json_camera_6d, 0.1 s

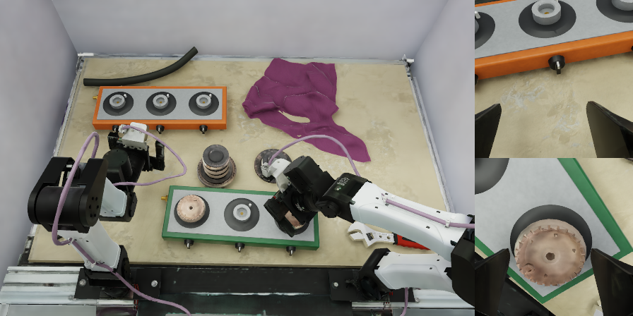R 140 140 944, -36 17 92, 67 -64 38, 86. L -256 -40 1044, 14 -74 66, 98 18 -1, 88. Camera 962, 1 -49 -87
{"right": {"position": [0.140, 0.140, 0.944], "rotation": [-0.654, -0.748, -0.114, 0.667, -0.641, 0.378], "gripper": 0.086}, "left": {"position": [-0.256, -0.040, 1.044], "rotation": [0.112, -0.654, -0.748, 0.984, 0.178, -0.008], "gripper": 0.088}}

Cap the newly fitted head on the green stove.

{"right": {"position": [0.139, 0.128, 0.928], "rotation": [-0.642, -0.758, -0.119, 0.678, -0.633, 0.373], "gripper": 0.088}, "left": {"position": [-0.256, -0.040, 1.044], "rotation": [0.112, -0.653, -0.749, 0.984, 0.178, -0.008], "gripper": 0.088}}
